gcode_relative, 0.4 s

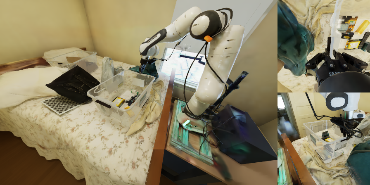R 566 -250 260, 14 9 -99, 1 100 9, 27. Camera 223 556 679, 31 -72 -63, -89 -44 7

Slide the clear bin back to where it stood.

G91 G1 X-1.7 Y-36.9 Z-2.4 A0.0 B0.2 C-0.7 S0.4
